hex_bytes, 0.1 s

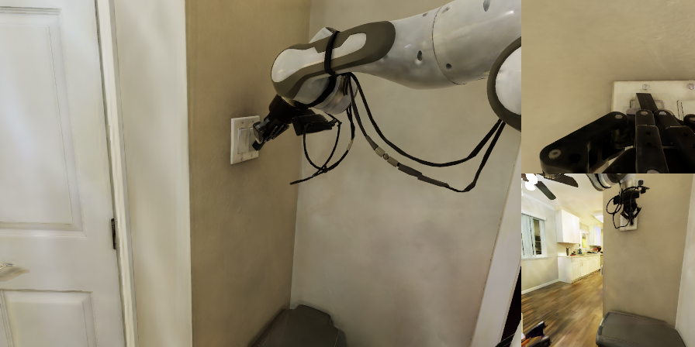R -3 166 887, -48 77 43, -66 1 -75, 0. Camera 663, 1 27 96, 100 -2 0

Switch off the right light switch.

7BF8A9765800800800FEE
